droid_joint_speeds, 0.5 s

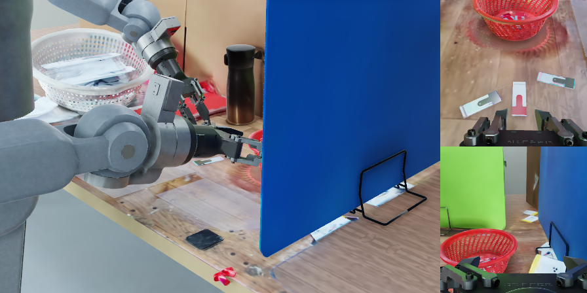R joints -98 80 34 127 9 -13 -5, 417 -215 136, 95 14 -27, 14 -99 -1, 103. L joints -10 -35 69 -82 -48 7 41, 506 135 45, 15 -68 -72, -98 -21 -1, 36. Camera -112 -908 483, 50 78 -38, 84 -54 -1

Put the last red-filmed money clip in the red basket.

[0.00, 0.00, 0.00, 0.00, 0.00, 0.00, 0.00, 0.00, 0.07, -0.21, 0.00, 0.10, -0.01, 0.03, -0.12, 0.66]
